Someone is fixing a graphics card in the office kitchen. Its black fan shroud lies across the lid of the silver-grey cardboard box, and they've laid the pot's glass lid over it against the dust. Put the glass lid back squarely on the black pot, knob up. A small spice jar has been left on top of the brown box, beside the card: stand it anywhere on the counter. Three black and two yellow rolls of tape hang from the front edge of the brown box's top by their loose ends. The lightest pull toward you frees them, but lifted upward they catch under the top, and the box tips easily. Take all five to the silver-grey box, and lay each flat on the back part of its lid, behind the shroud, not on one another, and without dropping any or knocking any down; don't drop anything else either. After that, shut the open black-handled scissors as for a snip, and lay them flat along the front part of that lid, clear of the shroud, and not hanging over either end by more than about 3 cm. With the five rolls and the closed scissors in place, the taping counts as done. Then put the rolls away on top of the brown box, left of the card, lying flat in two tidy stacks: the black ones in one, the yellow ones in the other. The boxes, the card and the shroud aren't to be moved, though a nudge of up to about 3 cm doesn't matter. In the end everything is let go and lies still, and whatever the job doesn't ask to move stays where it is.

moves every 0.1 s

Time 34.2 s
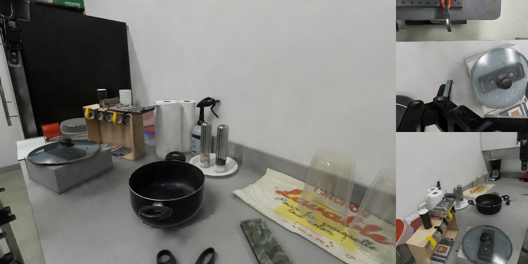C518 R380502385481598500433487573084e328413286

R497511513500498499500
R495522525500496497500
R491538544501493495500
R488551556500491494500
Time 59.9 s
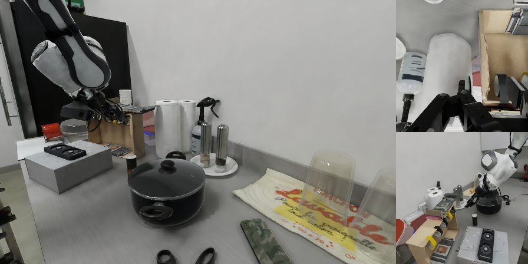C518 R419551449530571564409500543041e392427338

R480494552509497495492e518519509
R493505546509502496500
R504515533506506499500
R508520524504507501500
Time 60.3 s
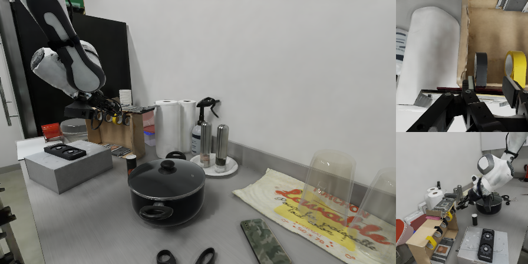C518 R415550462534562570410502543036e395431341

R507517515502506502500
R504511510501504502500
R501506506e507509503
R499503505
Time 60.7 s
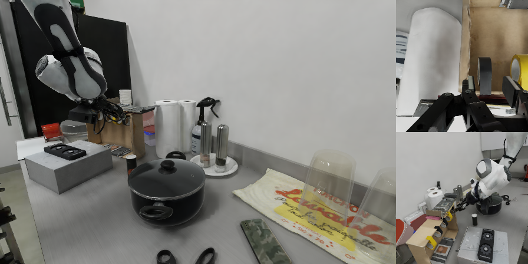C518 R417553464536561570411500545036e398434342

R499502504
R499503502
R500503501
R500503500
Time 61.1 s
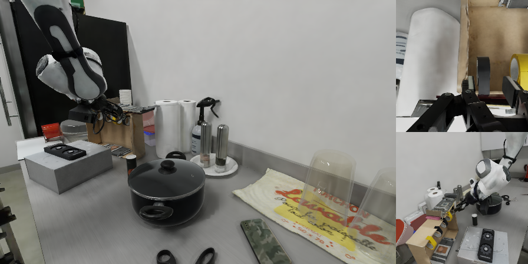C518 R417553465536562570411500546036e399435343

R500502500
hold
hold
hold
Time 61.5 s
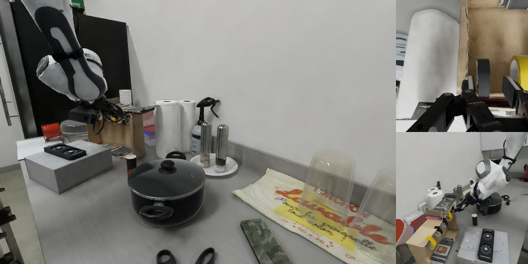C518 R417553465536562570411499546036e399435343

hold
R503502504
R505505507
R507508511
R507512513
R507514513e514520507
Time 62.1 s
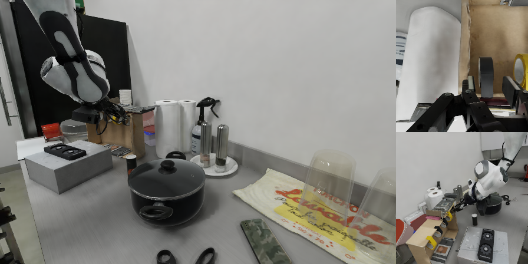C518 R419554467536562570412499547036e401438344

R506515514e514520507
R503512511
R501508508
R499504505
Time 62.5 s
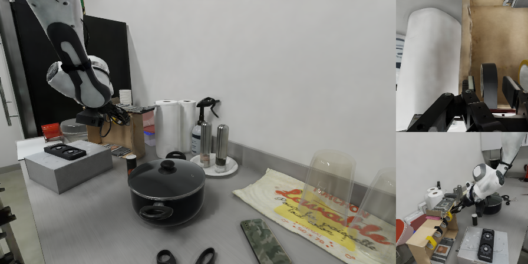C518 R420558470536562569412499547036e404442345

R499501503
hold
hold
hold
hold
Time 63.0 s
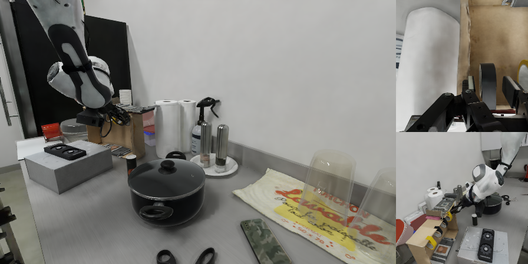C518 R420558470536562570411499546036e404443345

R500500499500499499464
R500501499500499499464
R500501499500499499467
R500501499500499500477
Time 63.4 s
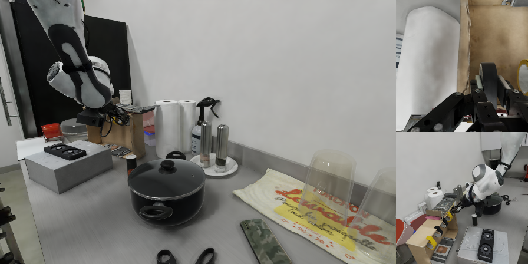C518 R420558471536562570411500546018e404443345

R500501499500499500482
R500501499500499500482
R494500488498499500482
R488499478497499501490
R479499463493497500490e491477482
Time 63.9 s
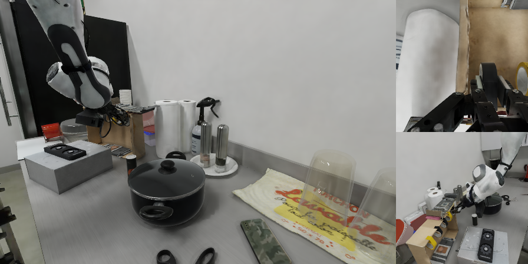C518 R418559469535563569411500546018e404442345

R474497449490495498490e484468478
R472500446483486488490
R473503447477477479490
R474505453474471472490
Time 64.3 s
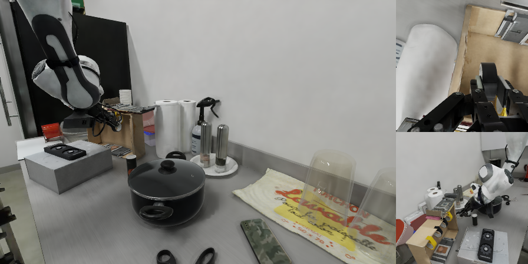C518 R411562457533569564406518529018e400436343

R475506459473468469490
R475506463472466467490
R475506465472465467490
R476506466472465468490
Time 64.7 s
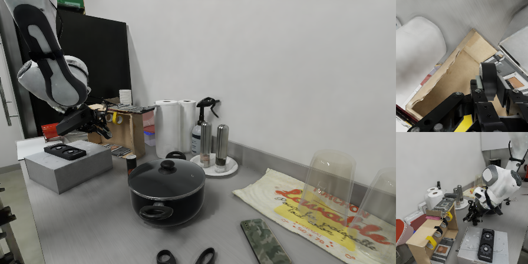C518 R405567450535574557413548491018e391431347

R477506466473466468490
R482507469477471472490
R486507472480476476490
R491509477486484483490
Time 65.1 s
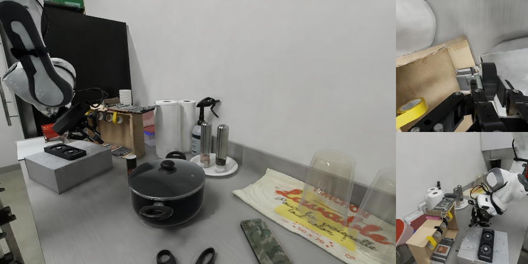C518 R398571443538577551439563452018e382428351

R496511482491491489490
R499512487495496493490
R500513490497499496490
R499511492
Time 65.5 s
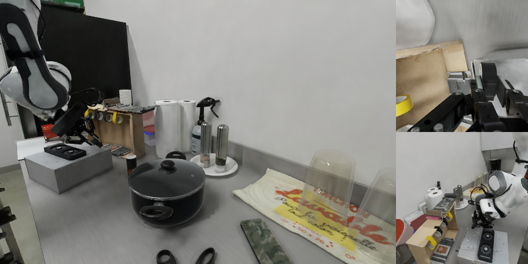C518 R398574440542576549449565443018e381429353

R498508494
R498505495
R498503496
R499502497
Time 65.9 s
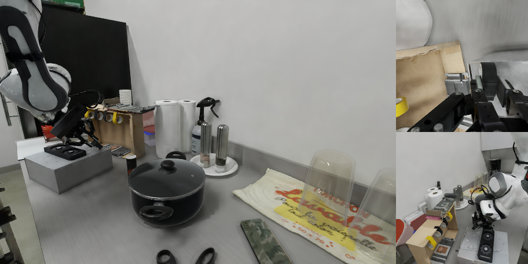C518 R397576439542577549449564442018e382429353

R499502497
R498501497
R498501497
R499500498
